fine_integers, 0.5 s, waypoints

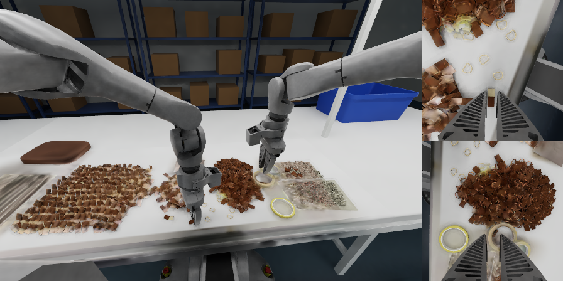R 310 -190 120, 12 0 -99, 97 20 11, 27. L 153 85 15, -1 0 -100, -91 -42 1, 22. Base. Camera -237 26 577, 86 0 -51, 0 -100 0
30961,-19022,11994,19243,23651,1107,2675,15253,8471,1499,26379,-16960,-90,2176,0,0,0

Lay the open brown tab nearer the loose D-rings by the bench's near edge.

30960,-19010,11995,19240,23654,1105,2824,15276,8507,1380,26397,-16971,-71,1232,-1,20,0
